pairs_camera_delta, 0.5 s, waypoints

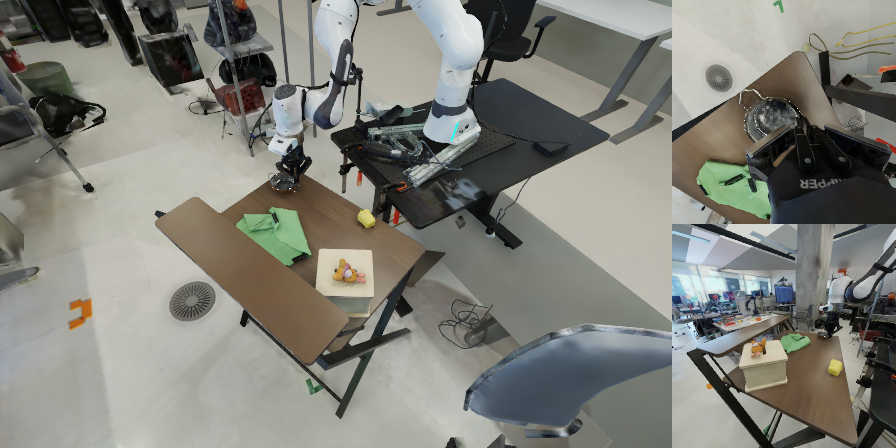R -149 -167 1281, 0 65 76, 96 -22 19, 8. Camera 895, 0 -65 -76

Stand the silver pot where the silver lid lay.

position x=+52 y=-19 z=-48 rotation rx=+0.1 ry=+0.3 rz=-0.3 grip=-8
